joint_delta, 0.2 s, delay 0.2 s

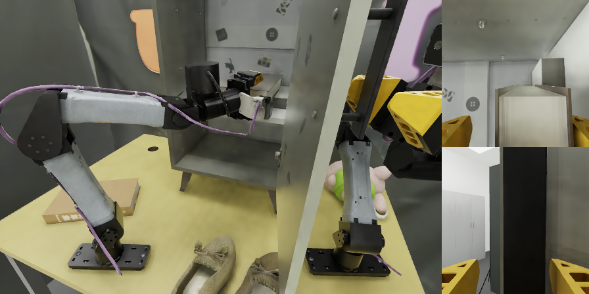R joints 175 48 47 55 60 -51, -167 -151 498, -21 89 40, 97 22 1, 49. L joints -66 77 66 14 -16 92, 221 -81 399, 63 -77 4, 5 -2 -100, 64. Camera -407 3 561, 89 2 -46, 3 -100 0

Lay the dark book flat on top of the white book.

R500500500500500500501 L481434451460474481499
